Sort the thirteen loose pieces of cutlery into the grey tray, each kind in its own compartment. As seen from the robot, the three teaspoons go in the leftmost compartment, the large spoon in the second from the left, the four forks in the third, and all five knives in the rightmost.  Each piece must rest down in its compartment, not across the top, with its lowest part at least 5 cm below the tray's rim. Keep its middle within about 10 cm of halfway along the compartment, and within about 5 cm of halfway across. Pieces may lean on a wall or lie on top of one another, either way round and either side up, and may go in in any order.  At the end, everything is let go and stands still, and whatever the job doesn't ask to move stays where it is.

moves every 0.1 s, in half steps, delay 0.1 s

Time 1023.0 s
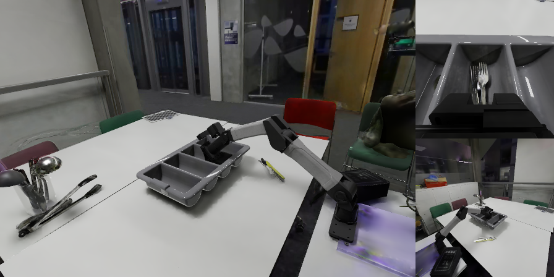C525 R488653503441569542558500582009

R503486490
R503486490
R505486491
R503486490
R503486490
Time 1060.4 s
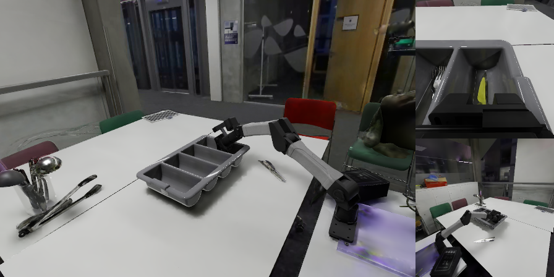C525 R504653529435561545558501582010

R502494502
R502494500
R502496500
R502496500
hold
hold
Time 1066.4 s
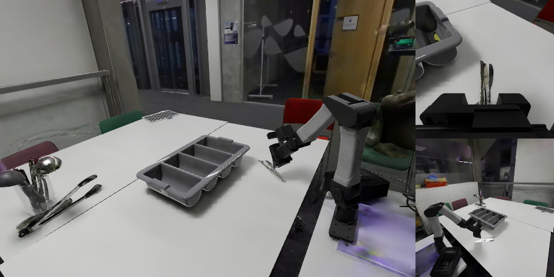C525 R574650485480570569595498530020

R496482516509502507500
R496482514509502507500
R494484511507502507500
R495490507503502504500
R496496503
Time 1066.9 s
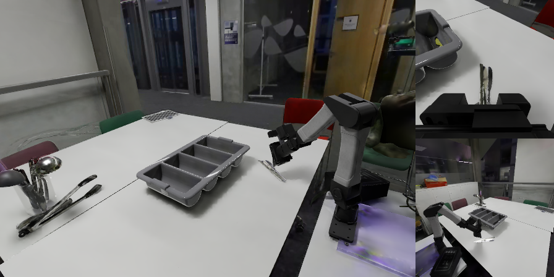C525 R574648487479566572596499529020

hold
hold
R498506514500500500526
R497514526500500500526
R495522542500500500515
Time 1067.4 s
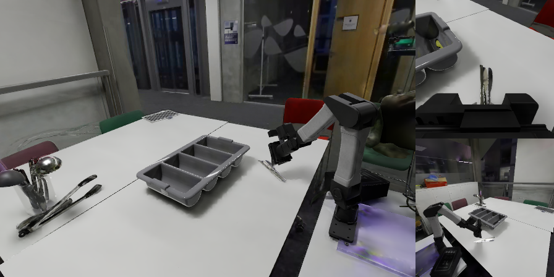C525 R574648488479566572596500528049

R493530552
R492534547
R491532539
R492526527
R493524519
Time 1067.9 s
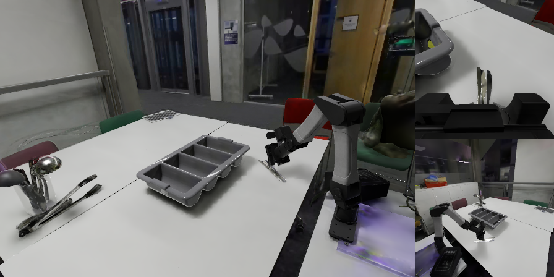C525 R573654494480567572596501527047

R496522516
R496522514
R499520510
R499524506
R502526502
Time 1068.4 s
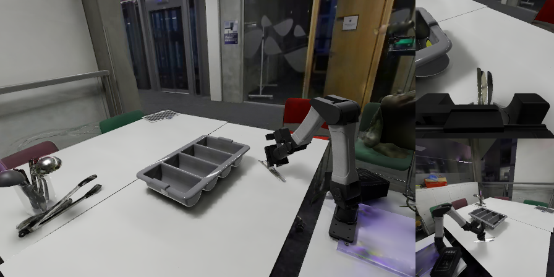C525 R573656496479565573596501527047

R502530500
R505530495497496496500
R505532491497496496500
R505530491495496495500
R505528491495496495500
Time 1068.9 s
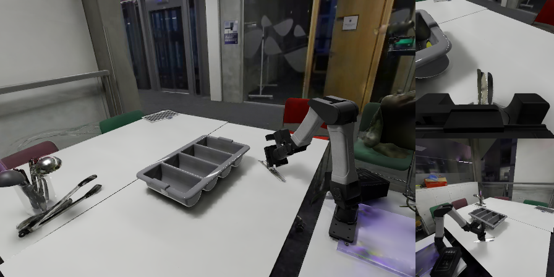C525 R572657497478564574596502527047

R505526491495498493500
R505524491495498493500
R505526491495498493500
R505524491495496495500
R503516492497498496500
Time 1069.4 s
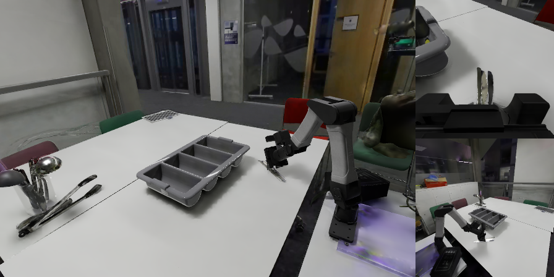C525 R573659496478565572596501528047

R503506496
R503506496
R501508496
R501512496
R501512496
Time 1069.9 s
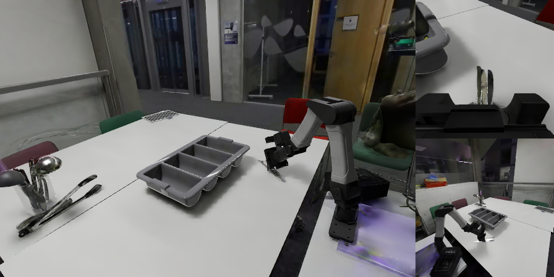C525 R573659496478565573596500529047

R503510494
R501510492
R501510492
R503510492
R503510492
R503510492
R503510492
R503506496496500499460
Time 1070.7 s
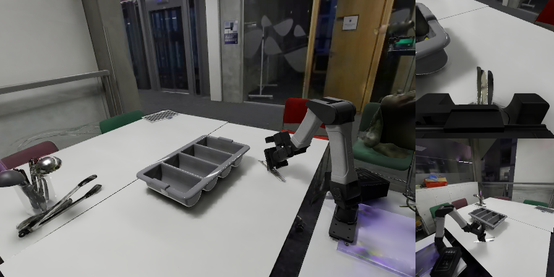C525 R573659496478565573596500529047

R500502498496500499460
R498502498494500499467
R501496494494500499479
R503496494494500499479
R501496494494500499479
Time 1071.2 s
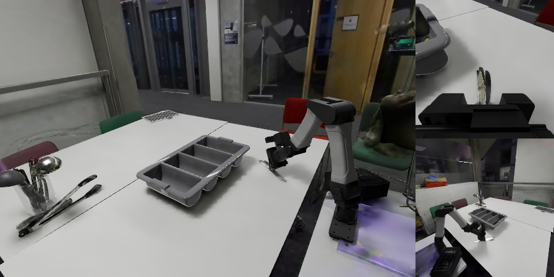C525 R572659497478564573596500529021

R503498494494500497490
R503496494494500497490
R503496494494500497490
R503496494494500499490
R503498494
R503498494
R503498494
R503498496
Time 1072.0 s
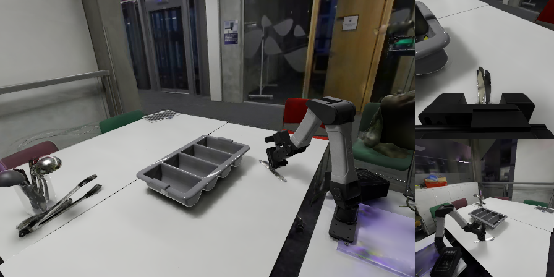C525 R573659496478566572596500529021

hold
hold
R499496504
R500496502
R500498502
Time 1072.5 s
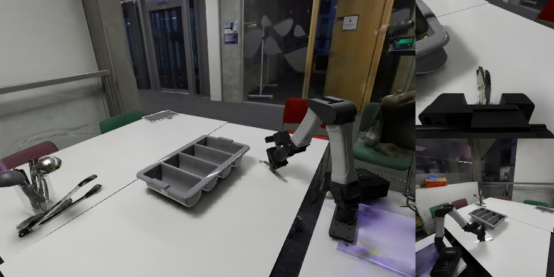C525 R573659496478567571596500529021

R500498502
R499498504
R499498504
R499498504
R499498504
R497498504
R499498504
R499498504
R497468506504500501490
R497440510
R492398511508498503490
R487360522512494504490
R468336532517486506490
